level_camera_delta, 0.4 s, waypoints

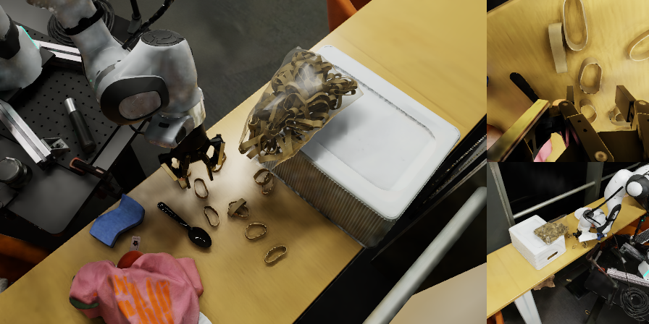R -89 853 388, 12 94 -32, 93 1 37, 49. Camera 900, 1 89 45, 100 -1 0

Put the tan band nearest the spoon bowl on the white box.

R505528490500499499499
